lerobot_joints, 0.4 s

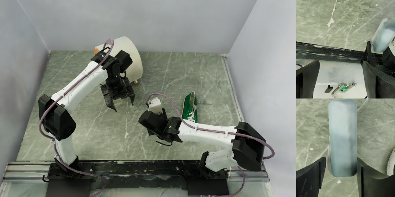R joints 64 78 45 -28 33 33, 197 -79 88, 68 13 -72, 31 -94 12, 46. L joints -36 106 105 -86 7 -57, 241 71 194, -2 -14 -99, 37 -92 12, 70. Camera -183 -7 953, 52 -3 -85, -1 -100 3
{"right_j1.pos": 64.0, "right_j2.pos": 77.7, "right_j3.pos": 45.4, "right_j4.pos": -27.7, "right_j5.pos": 32.7, "right_j6.pos": 32.8, "right_grip.pos": 54, "left_j1.pos": -35.7, "left_j2.pos": 105.7, "left_j3.pos": 105.4, "left_j4.pos": -85.6, "left_j5.pos": 6.8, "left_j6.pos": -57.0, "left_grip.pos": 82}

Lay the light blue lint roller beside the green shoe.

{"right_j1.pos": 49.9, "right_j2.pos": 78.5, "right_j3.pos": 36.3, "right_j4.pos": -13.9, "right_j5.pos": 23.7, "right_j6.pos": 30.9, "right_grip.pos": 2, "left_j1.pos": -33.9, "left_j2.pos": 103.0, "left_j3.pos": 102.3, "left_j4.pos": -88.1, "left_j5.pos": 3.6, "left_j6.pos": -52.6, "left_grip.pos": 82}
